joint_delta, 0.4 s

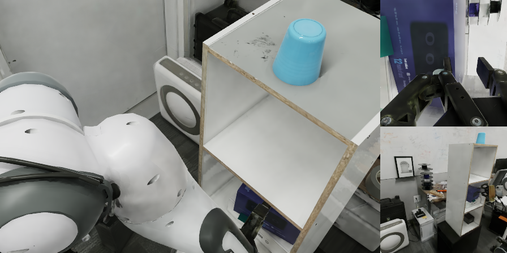R joints -11 33 -15 -132 139 114 -70, 610 -165 -104, 93 21 -30, 31 0 95, 38. Camera 197 -353 745, 43 46 -78, 73 -68 0

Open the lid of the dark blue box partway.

R512503494515501526474496
